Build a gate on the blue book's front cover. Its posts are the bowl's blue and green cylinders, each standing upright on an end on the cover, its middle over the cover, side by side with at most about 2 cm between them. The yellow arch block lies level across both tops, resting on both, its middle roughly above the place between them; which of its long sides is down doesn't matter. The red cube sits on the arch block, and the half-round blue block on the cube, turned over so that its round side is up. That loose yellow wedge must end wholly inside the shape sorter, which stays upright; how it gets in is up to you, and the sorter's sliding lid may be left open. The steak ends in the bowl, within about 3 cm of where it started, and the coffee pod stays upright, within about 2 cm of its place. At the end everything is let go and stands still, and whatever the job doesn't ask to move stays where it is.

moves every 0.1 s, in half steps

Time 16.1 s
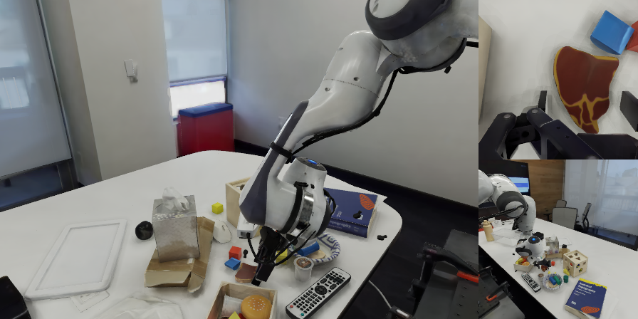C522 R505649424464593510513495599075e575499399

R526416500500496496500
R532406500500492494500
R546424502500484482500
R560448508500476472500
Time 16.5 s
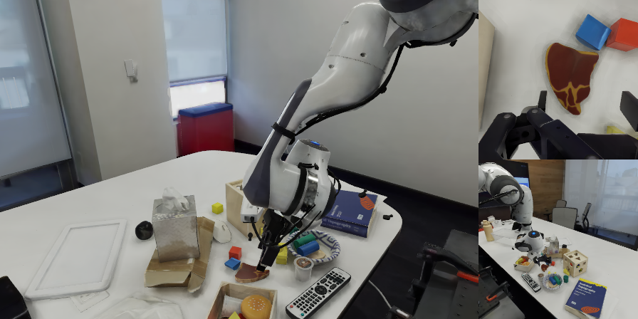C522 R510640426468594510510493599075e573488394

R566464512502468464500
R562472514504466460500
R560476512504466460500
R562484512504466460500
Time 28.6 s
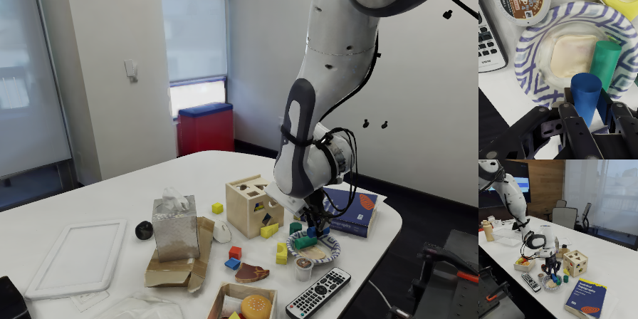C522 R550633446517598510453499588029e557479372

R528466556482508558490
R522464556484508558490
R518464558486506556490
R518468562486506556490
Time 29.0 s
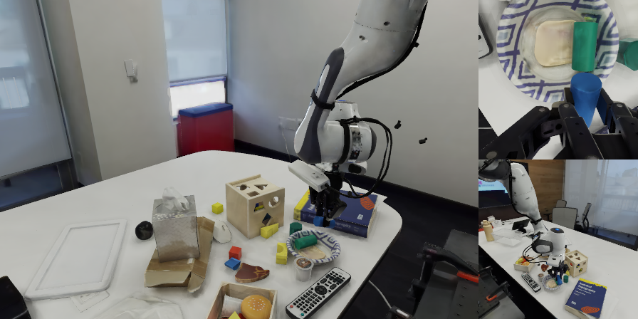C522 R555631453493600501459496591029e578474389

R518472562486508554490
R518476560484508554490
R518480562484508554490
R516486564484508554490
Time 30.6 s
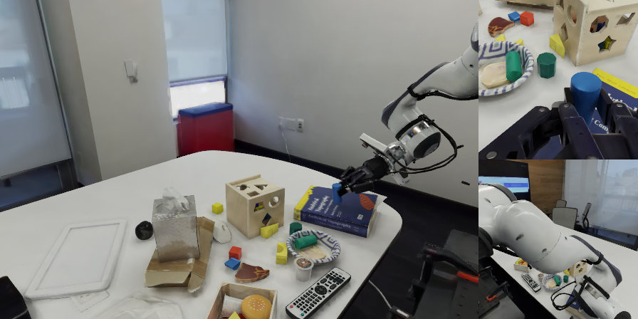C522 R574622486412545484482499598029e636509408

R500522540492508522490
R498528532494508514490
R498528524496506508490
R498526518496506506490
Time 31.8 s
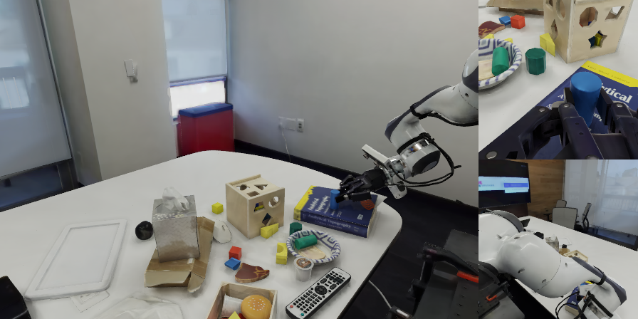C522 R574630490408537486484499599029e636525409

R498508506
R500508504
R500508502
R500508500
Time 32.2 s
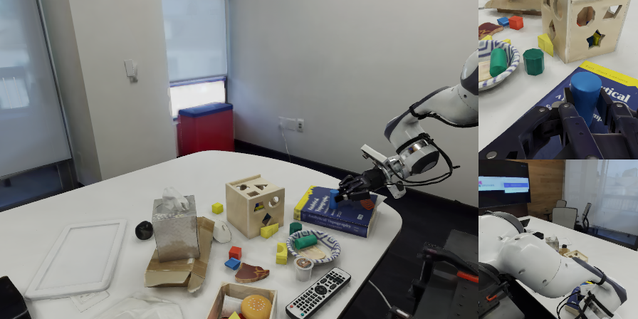C522 R573630491408537486485500599029e635526409

R502506498
R502504498
R502502498
hold
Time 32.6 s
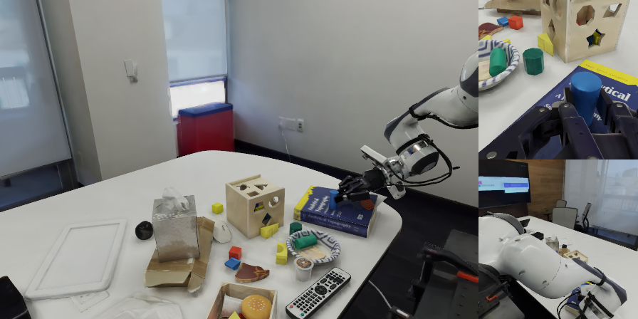C522 R573631491408537486485501599029e635527409

hold
hold
hold
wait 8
R502500498500500498529
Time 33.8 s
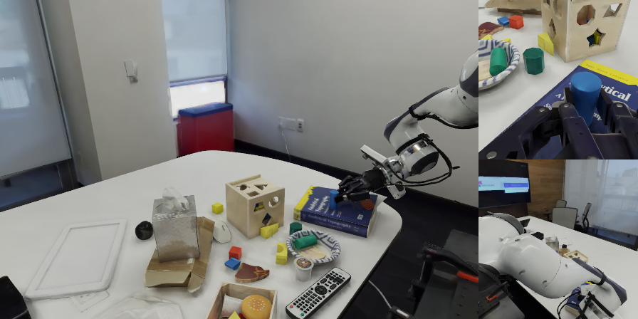C522 R573631491408537485484501599029e635527409

R502500498500500498529
R502500498500500498529
R500498500500502500522
R498496502500502500514
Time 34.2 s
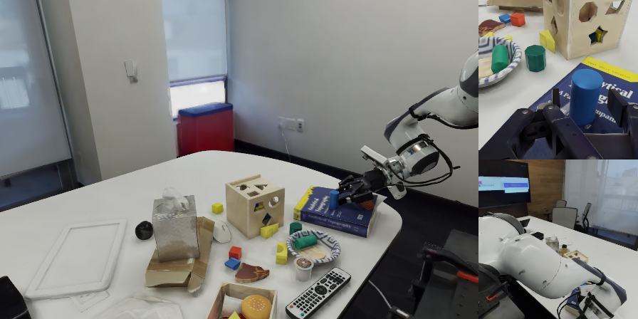C522 R574631490409538485484501599055e635527409

R496496502502502500505
R498496502
R498494502
R498492502
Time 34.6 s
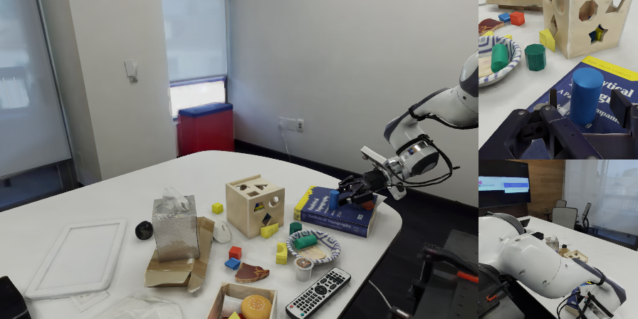C522 R574632490409538485484501599057e635527409

R498492502
R498492502
R498494502
R498496502
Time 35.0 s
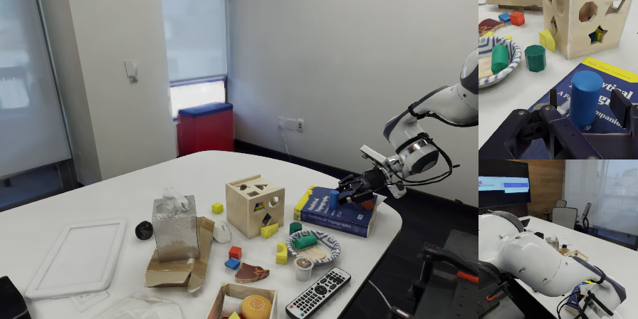C522 R574631490409539485484501599057e635525409

R518474506
R540450508
R546434502502500498500
R544426494502498492500
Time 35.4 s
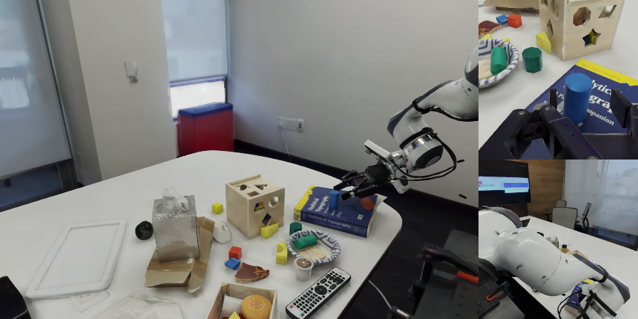C522 R578626492409540487486500599057e636521409

R514438470506494478500
R484456450508492464500
R462476432512490452500
R450488420512488446500
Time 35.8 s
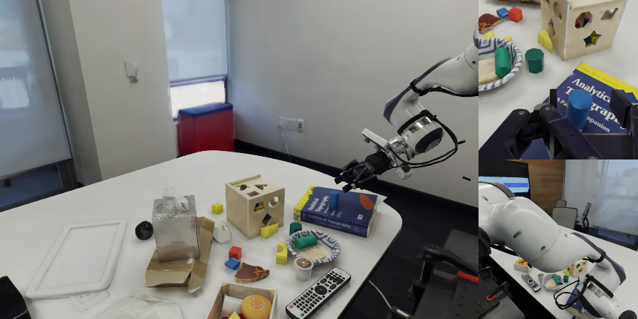C522 R575620489416552489485498599057e635504407

R452494414514486444500
R458496416514486442500
R464494418514486442495
R464494424514488444495
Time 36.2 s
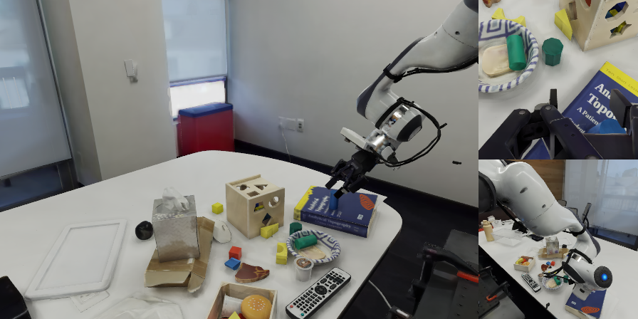C522 R567620479433574490480495598054e623486404

R464492428512490444495
R460490432512490444500
R458490436512490444500
R454488440512492446500
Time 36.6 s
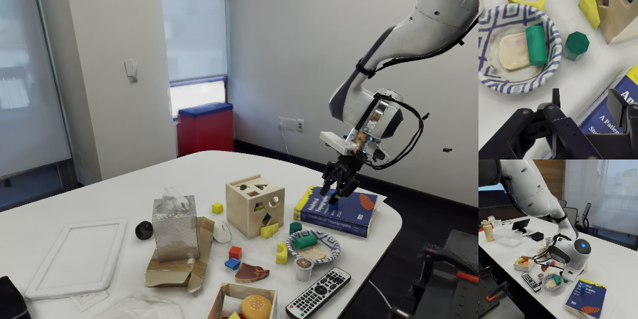C522 R561621469456589493474494596052e608475399

R450488444514492446500
R448490446514492446500
R446492450514492448500
R444492452514492448500
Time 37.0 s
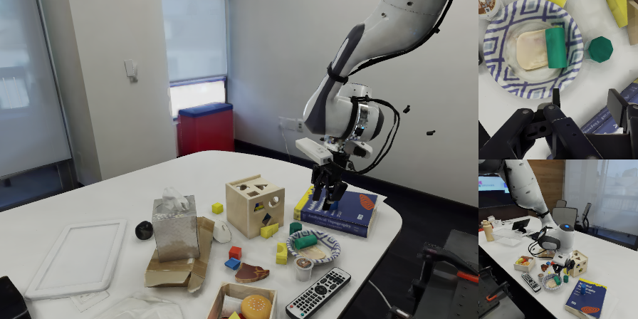C522 R554620460482598498469496595052e589469390

R446502456516492448500
R448510460516492448500
R452526468516492448500
R456544474516492448500
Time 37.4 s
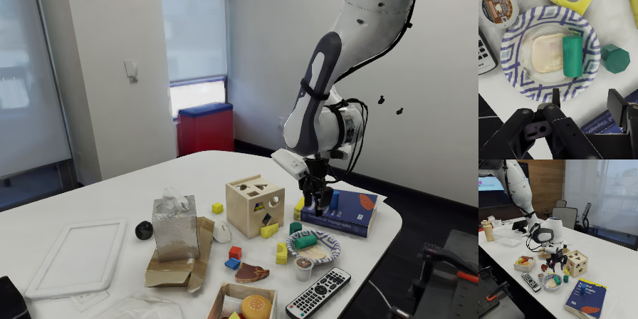C522 R547620451506600505465497594052e570469378

R464562484514492448500
R470568496514492450500
R472564510512492456500
R476558522510492468500
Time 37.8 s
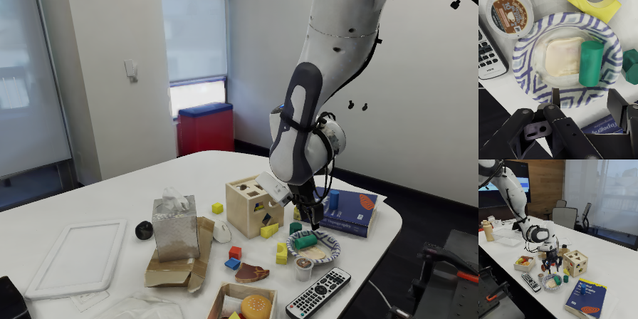C522 R545626446524597510463499593052e556475369

R480552528508494478500
R484544528504494484500
R486536526502494486500
R482532524502494488500
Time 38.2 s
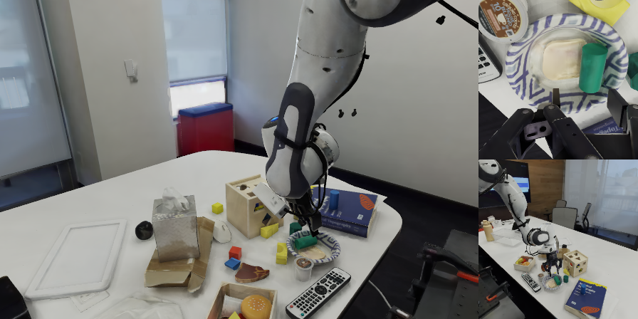C522 R545632447530594513462499593052e551482368

R480532520502494488500
R478532516502496488500
R478530516502496490500
R478526514502494490500
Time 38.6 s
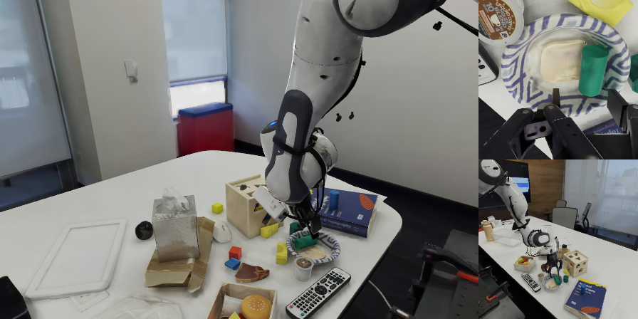C522 R546635447532594513463499593052e550484368

R476520514500494490500
R476516514500494492500
R476514514500494492500
R476514512500494492500
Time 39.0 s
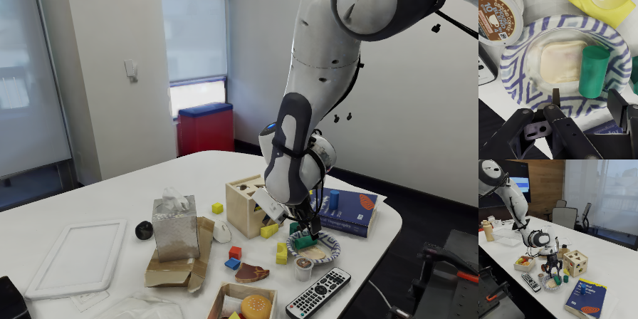C522 R546636447533593513462500592052e549486368

R476514512502496494500
R476510512
R480504510
R486498508
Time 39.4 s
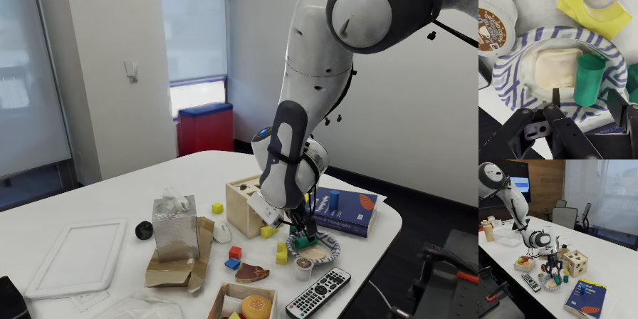C522 R543638448535592515460501592052e548489368

R494496506
R500494502
R504494500
R504496498
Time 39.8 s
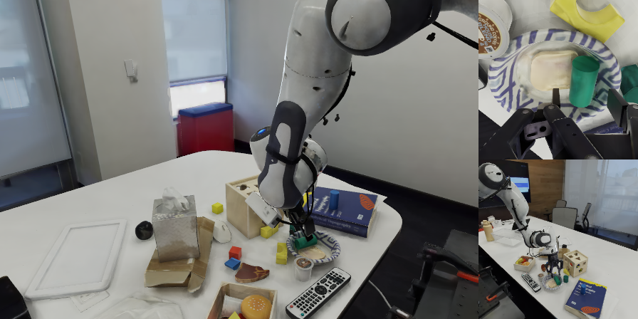C522 R542638449535592515460500592052e547489368

R504496498
R502496496
R502496496
R502498496
R502498496
R502498496
R502498496
R500496496
R500496496
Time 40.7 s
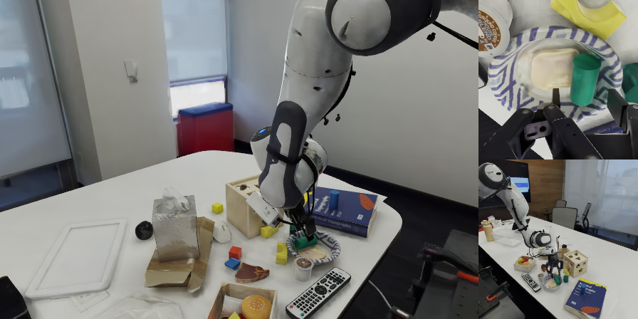C522 R543637449535592515461500592052e547489368

R498496498
R498498498
hold
hold
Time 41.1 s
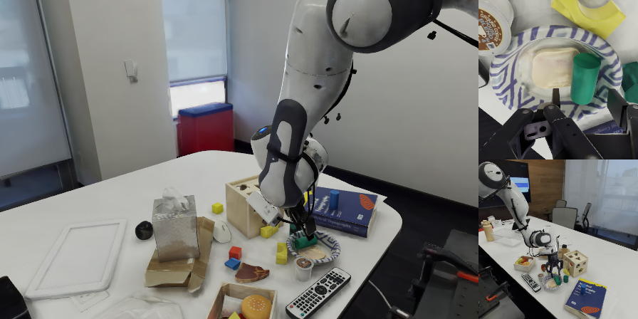C522 R543637449535593515461500592052e548488368

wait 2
R498508498
R500514498
R500518498
R502522500
R502526502500498500500
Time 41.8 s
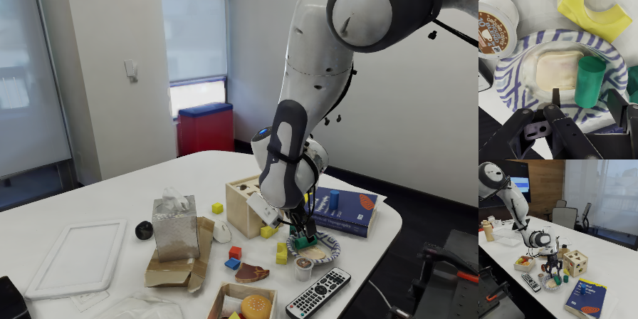C522 R543638448535593514461501592052e548488368

R502530504
R502526506
R502524508
R500520512
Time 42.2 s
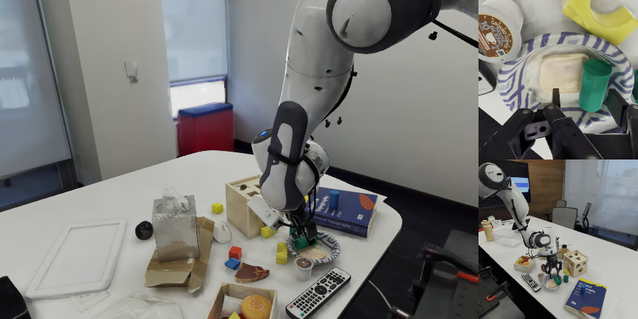C522 R543639447535593513461502592052e548489369

R498518512
R498518512
R498518512
R500516512
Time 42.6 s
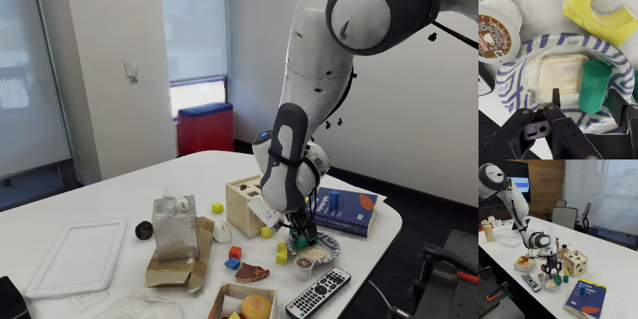C522 R543640447535593513461501592052e548490369

R498512510
R496508510
R496502508
R498498506
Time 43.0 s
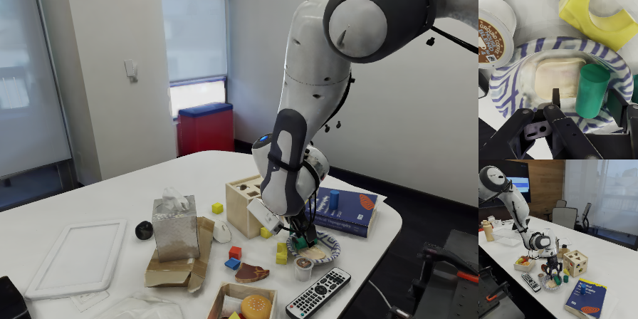C522 R543642448535593514460501592052e547492369

R500496502
R502496500
R502496498
R502498498
R502498498
R502498496
R502498496
R500498496
R500498496
R502498496
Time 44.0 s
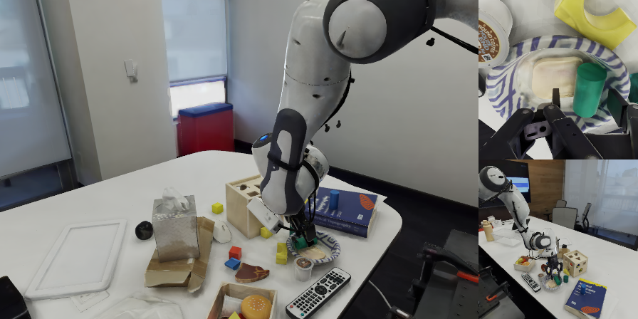C522 R543642449535593515460500592052e547492370

R502498496
R502498496
R502498496
R502498496
R502504494
R504510492
R506514492
R506520492
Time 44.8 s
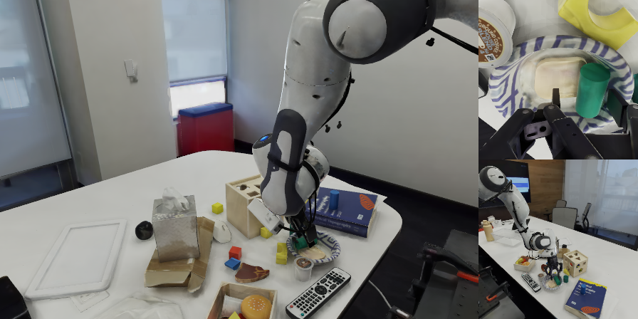C522 R544642448535593514460501592052e547492369

R504518494
R502522494
R502524494
R498522494
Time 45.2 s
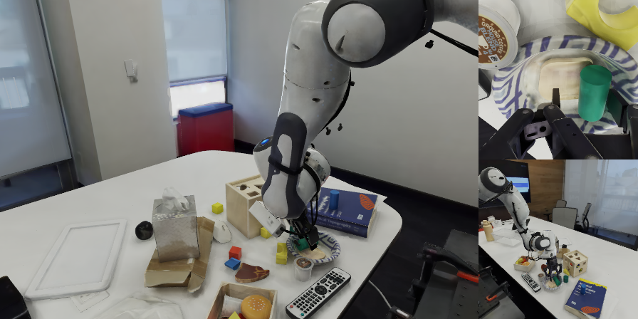C522 R545644447536592513461502592052e547493369

R496518498
R494514500
R492510502
R492510502
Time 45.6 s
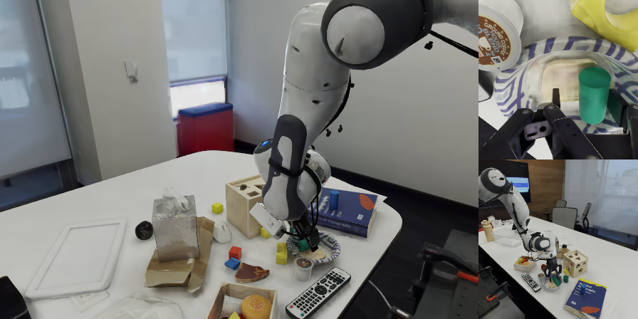C522 R545644446536592513461503592052e546493369

R492510502
R494510502
R496508502
R498506502
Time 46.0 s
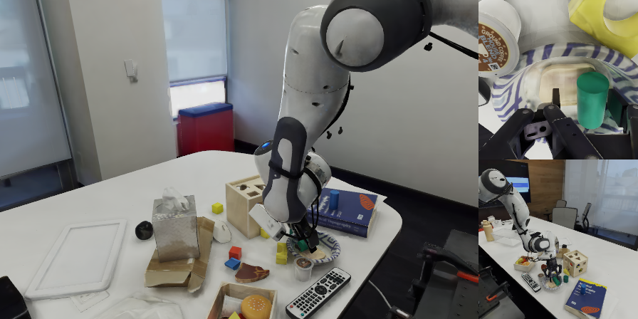C522 R545646446535593514460501591052e546494369

hold
hold
hold
hold
R500498502500500500460
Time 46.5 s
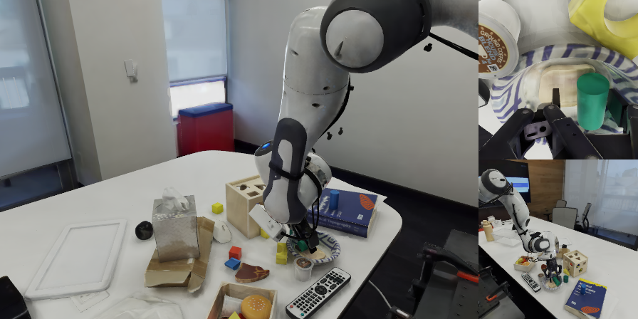C522 R545646446535593514460501591051e546494370

R500498502500500500460
R500498500500500500460
R498498500500500500460
R498498500500500500468
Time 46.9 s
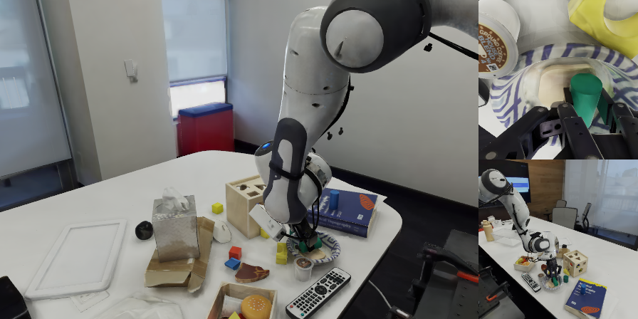C522 R545646447535593514460501591030e546494370

R498498500500500500470
R498498500500500500470
R500498500500500500470
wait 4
R500466500
R500434500
R500400498
R508376494
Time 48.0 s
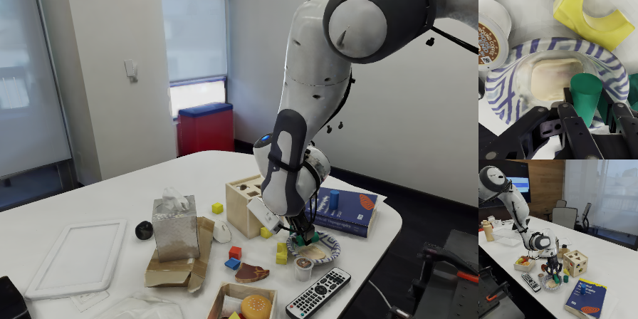C522 R542640449533593516460499592030e548490369

R514352486
R518340478
R528360484494498506490
R538388490490500516490
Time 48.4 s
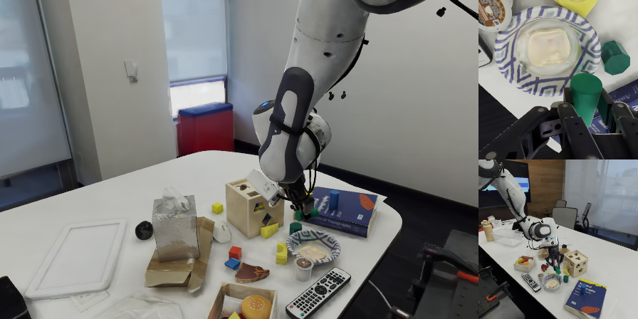C522 R542622451532593517461497592030e552478365

R552430502486504530490
R562462516484506540490
R560482526486506550490
R556490532486506554490
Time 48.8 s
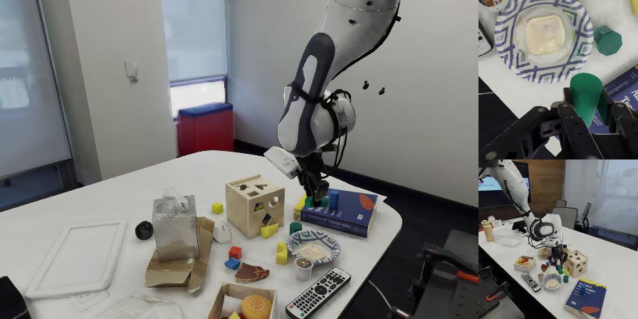C522 R549615455517598510466496594030e564468371

R550490532488506554490
R544490532488508554490
R540490532490508554490
R538492532490506554490
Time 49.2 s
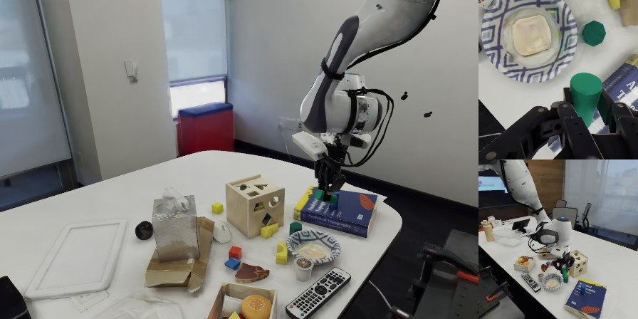C522 R558614463486599504475493596030e587465385

R538494536490506552490
R536498538490506552490
R532502538488506554490
R528510540488506554490
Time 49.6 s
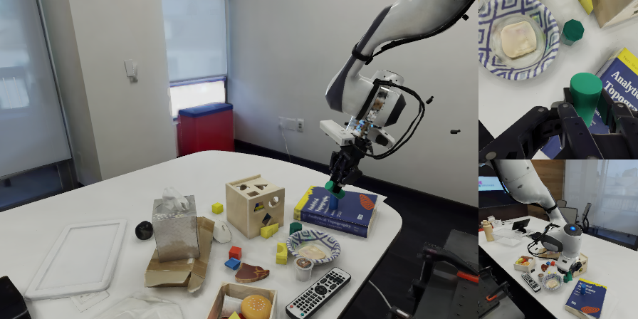C522 R566611469462592502482491598030e605466392

R526518542488508556490
R524522544488508556490
R522524546488508558490
R520522550488508558490
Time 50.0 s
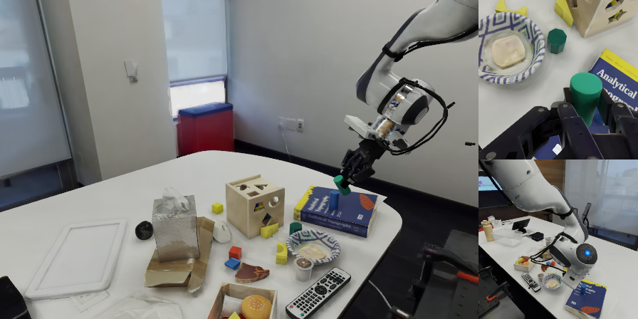C522 R574610476439580500489492599030e620472397

R520522552488508558490
R522522554488510558490
R522522554488510558490
R522522556490510560490
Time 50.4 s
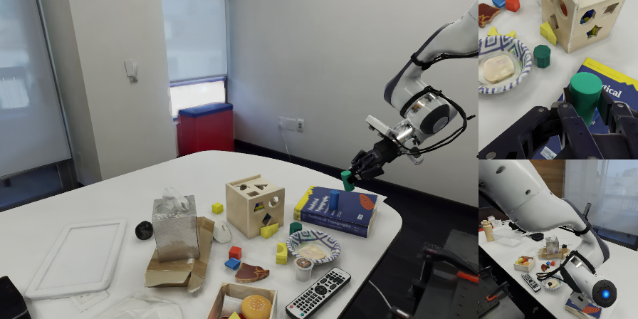C522 R580610482423564499496496600030e631481400

R520534554490510556490
R518544550490510554490
R504570536494506538490
R490584522496504526490
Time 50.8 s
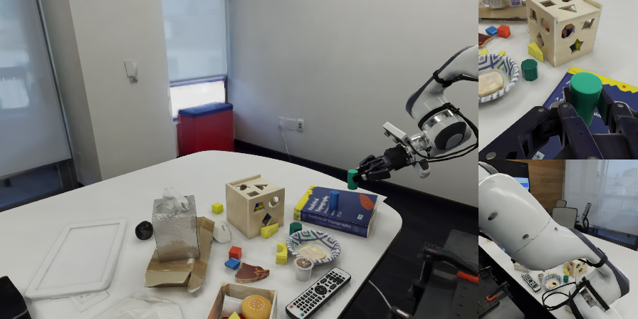C522 R587613489410543502502499600030e642498404

R478588512498500516490
R472578504498498510490
R474558500498498508490
R478550496498496504490
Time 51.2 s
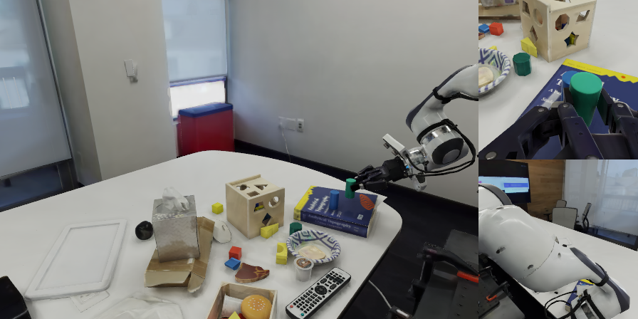C522 R586620491408539504504500600030e643508406

R480548492
R480548488
R478550484498494502490
R478550482498494502490
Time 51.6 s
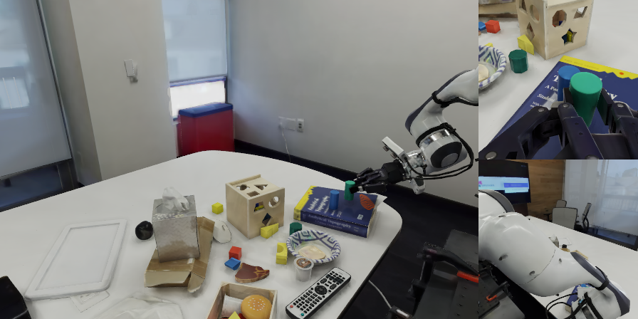C522 R586623493408538504504499600030e643511406

R480552482496494502490
R480550482496494502490
R480546482496494502490
R480542480496494500490
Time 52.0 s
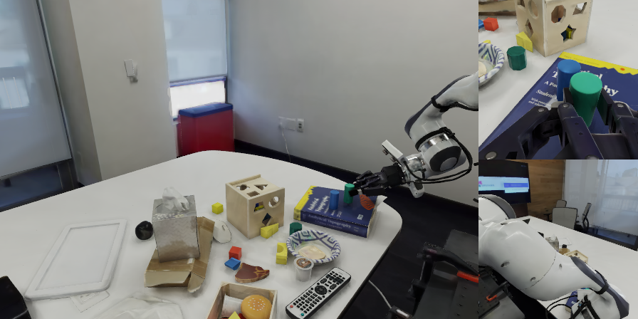C522 R586626493407538505505499600030e643514406

R480536480496494500490
R480532478498492500490
R482530478498492500490
R482530478496492500490
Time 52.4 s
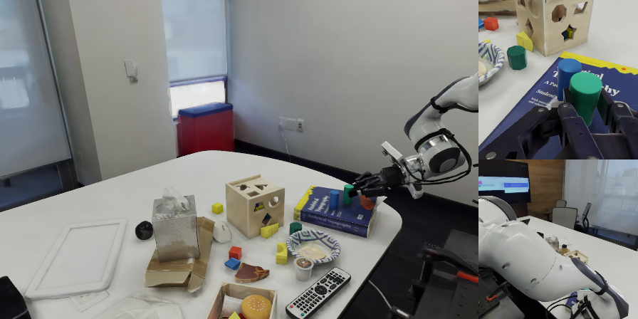C522 R586626493407537505505499600030e643515407

R484530480496494500490
R490524486
R496512494
hold
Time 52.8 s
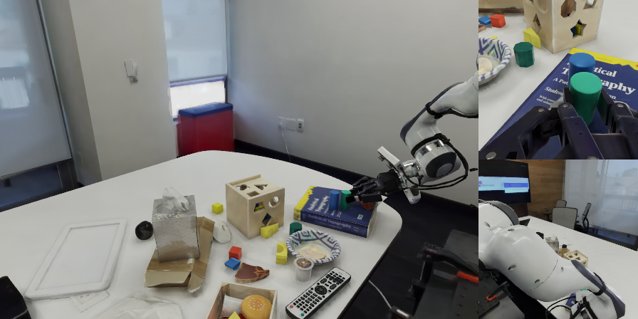C522 R583630490407537501501501600030e641517407

R506500502
R504500502
hold
hold
hold
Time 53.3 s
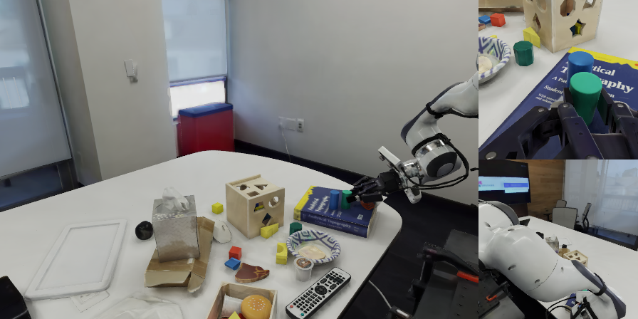C522 R584630490407537501501501600030e641517407

R500500500500502500528
R500500500500502500528
R500500500500502500528
R500498500500502500522
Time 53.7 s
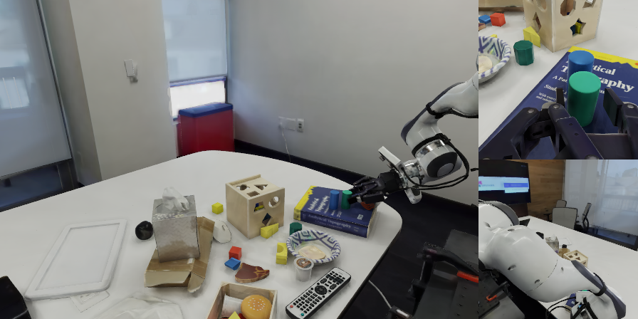C522 R584631490407538501501501600045e641518407

R498498500500500500513
hold
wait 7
R520472500
R542446500
